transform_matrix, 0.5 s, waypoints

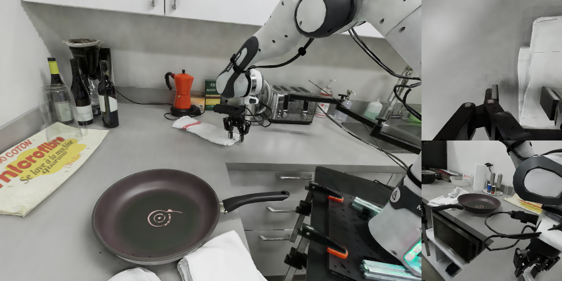R 532 -382 20, -13 3 -99, 96 -24 -13, 51. Camera 285 523 477, 34 -82 -46, -90 -42 9
matrix: 0.240 0.962 -0.131 0.532 0.971 -0.239 0.029 -0.382 -0.004 -0.134 -0.991 0.020; gripper: 0.051

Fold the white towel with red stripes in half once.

matrix: 0.239 0.962 -0.133 0.531 0.971 -0.238 0.028 -0.381 -0.004 -0.136 -0.991 0.022; gripper: 0.000
